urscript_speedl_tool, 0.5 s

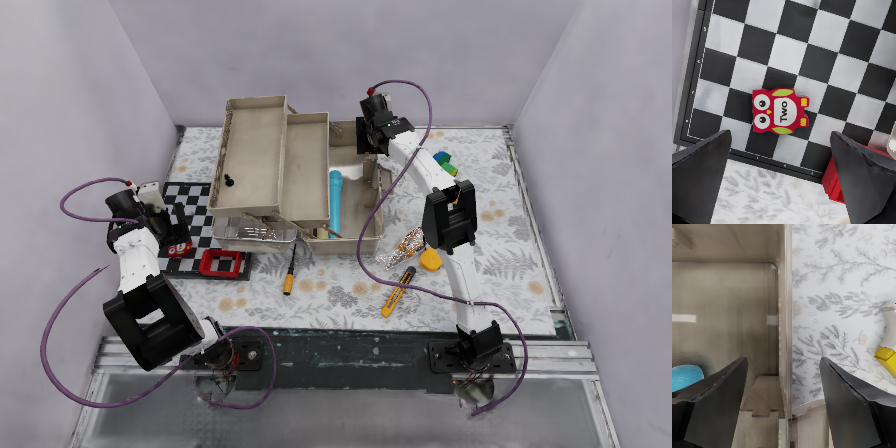R 94 826 758, -2 71 70, 100 1 2, 60. L -453 842 471, -16 79 60, 97 0 25, 83. Camera 947, -2 86 52, 100 2 0

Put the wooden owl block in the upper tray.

speedl(in_tool([0.000, 0.001, -0.001, 0.00, 0.00, 0.00]), a=5) # right
rq_move(88) # right
speedl(in_tool([0.000, 0.000, 0.000, 0.00, 0.00, 0.00]), a=5) # left
rq_move(22) # left
